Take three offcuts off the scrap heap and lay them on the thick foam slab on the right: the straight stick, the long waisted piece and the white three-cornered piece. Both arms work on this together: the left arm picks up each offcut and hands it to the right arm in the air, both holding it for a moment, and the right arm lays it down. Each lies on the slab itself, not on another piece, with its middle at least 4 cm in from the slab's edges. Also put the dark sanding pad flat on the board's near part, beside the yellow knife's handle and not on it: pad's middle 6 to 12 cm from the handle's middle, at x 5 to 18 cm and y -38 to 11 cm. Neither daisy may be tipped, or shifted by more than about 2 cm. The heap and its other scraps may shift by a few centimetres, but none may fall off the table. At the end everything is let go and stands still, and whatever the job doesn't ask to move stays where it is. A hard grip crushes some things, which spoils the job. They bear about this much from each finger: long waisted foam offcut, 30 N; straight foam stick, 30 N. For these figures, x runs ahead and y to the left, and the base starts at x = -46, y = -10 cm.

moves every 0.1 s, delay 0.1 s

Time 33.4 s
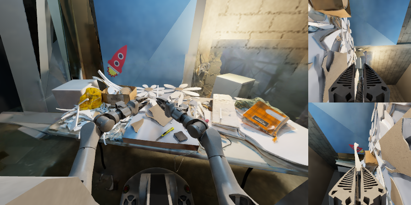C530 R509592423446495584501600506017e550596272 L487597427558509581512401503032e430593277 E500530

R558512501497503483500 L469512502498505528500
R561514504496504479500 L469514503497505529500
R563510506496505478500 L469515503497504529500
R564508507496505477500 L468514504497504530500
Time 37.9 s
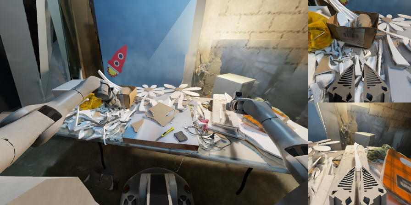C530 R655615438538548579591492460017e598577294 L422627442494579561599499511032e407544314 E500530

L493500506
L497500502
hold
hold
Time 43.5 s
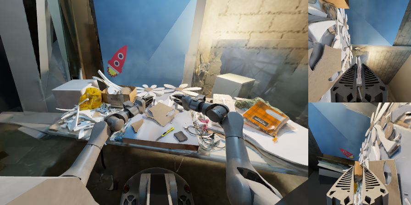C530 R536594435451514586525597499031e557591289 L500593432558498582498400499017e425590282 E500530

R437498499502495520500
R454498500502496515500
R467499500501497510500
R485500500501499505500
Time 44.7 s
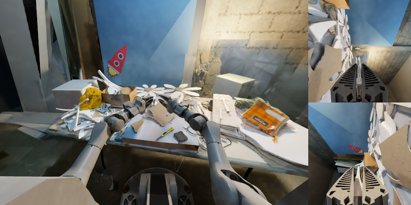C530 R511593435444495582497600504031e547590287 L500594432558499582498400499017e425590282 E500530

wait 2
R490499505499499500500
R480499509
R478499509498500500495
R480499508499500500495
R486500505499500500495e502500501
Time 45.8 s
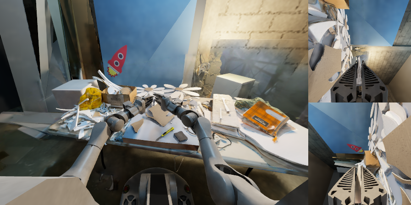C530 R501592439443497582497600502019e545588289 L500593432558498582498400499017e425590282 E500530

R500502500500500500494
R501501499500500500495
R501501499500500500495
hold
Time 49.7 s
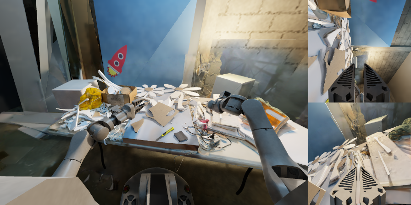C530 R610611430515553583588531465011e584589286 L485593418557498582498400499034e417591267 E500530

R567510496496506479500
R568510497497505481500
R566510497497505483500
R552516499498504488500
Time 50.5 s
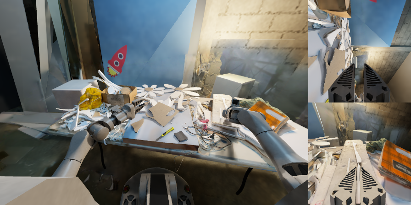C530 R649625428543548576589493455010e593586285 L485593418557498582498400499034e417591267 E500530

R503503504
R502499503
R501498503
R500497503
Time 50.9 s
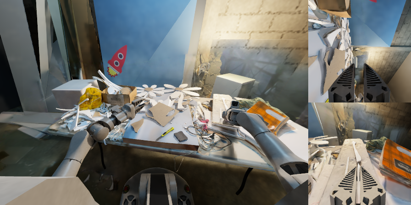C530 R650627429543548576589493454010e593586286 L485593418557498582498400499034e417591267 E500530

R500496503
R501496502
R501496502
R501497502
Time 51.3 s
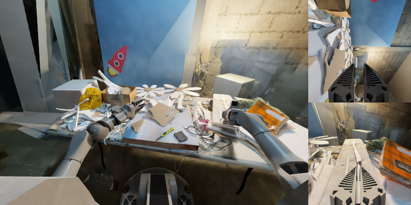C530 R650627429543548576589493454010e592586286 L485593418557498582498400499034e417591267 E500530

R501498501
hold
hold
R500500500500500500517
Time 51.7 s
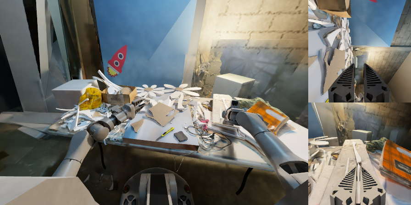C530 R650626430543548576589493454010e592586286 L485593418557498582498400499034e417591267 E500530

R500500500500500500517
R500500500500500500511
hold
hold
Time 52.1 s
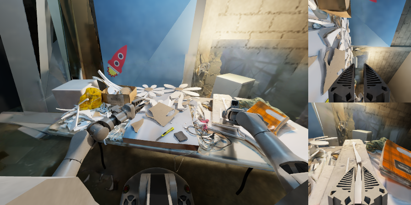C530 R650626430543548576589493454025e593586286 L485593418557498582498400499034e417591267 E500530

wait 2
R498484496
R495469493
R494460486499500500540
R491459482499500500540
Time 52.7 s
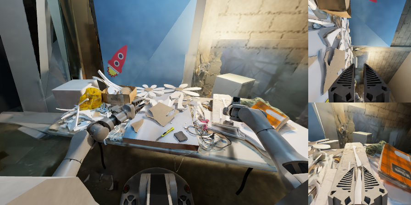C530 R649617429543547577589494454033e594585286 L485593418557498582498400499034e417591267 E500530

R493468485499500500540
R494480488499499500540
R497492493499500500539
R499500496499500500522e497501500
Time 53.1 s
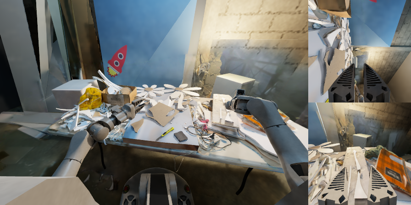C530 R646604424543547577589494454095e595585285 L485593418557498582498400499034e417591267 E500530

R499504497499500500508
R500503498
R500502498
R500502498
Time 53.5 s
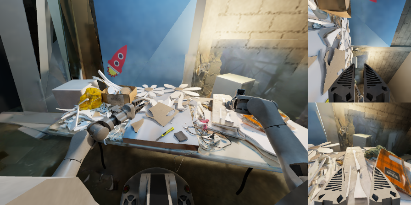C530 R646604424543547577589494454109e594585285 L485593418557498582498400499034e417591267 E500530

R500502498
R500502499
hold
hold
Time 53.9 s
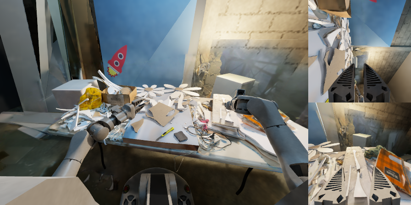C530 R646604424543547577589493454109e594585285 L485593418557498582498400499034e417591267 E500530

hold
hold
hold
hold
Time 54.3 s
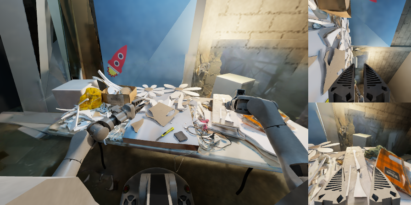C530 R646604423543547577589493454109e594585285 L485593418557498582498400499034e417591267 E500530

hold
hold
hold
hold
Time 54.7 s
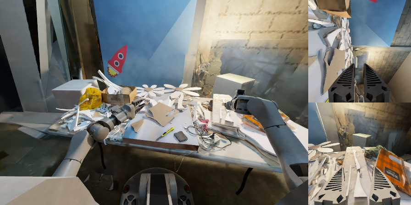C530 R646604424543547577589493454109e594585285 L485593418557498582498400499034e417591267 E500530

hold
hold
hold
hold
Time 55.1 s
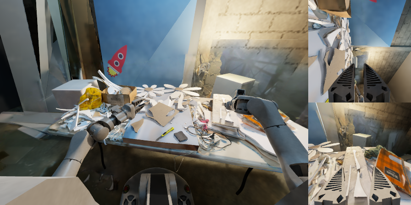C530 R646604424543547577589493454109e594585285 L485593418557498582498400499034e417591267 E500530

done
